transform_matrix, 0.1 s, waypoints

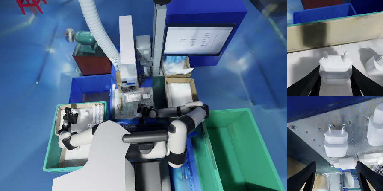R 366 -34 66, 48 -16 -86, 31 95 0, 59. L 410 551 -37, 81 -17 -56, -21 -98 0, 40. Camera -178 18 1226, 50 -3 -87, -7 -100 0
right matrix: -0.822 0.309 0.478 0.366 0.267 0.951 -0.157 -0.034 -0.503 -0.002 -0.864 0.066; gripper: 0.059
left matrix: 0.552 -0.207 0.808 0.410 -0.118 -0.978 -0.170 0.551 0.826 -0.002 -0.564 -0.037; gripper: 0.040

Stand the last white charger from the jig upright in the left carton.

right matrix: -0.829 0.305 0.469 0.373 0.263 0.952 -0.156 -0.038 -0.494 -0.006 -0.869 0.033; gripper: 0.060
left matrix: 0.558 -0.202 0.805 0.409 -0.112 -0.979 -0.168 0.549 0.822 0.004 -0.569 -0.057; gripper: 0.034
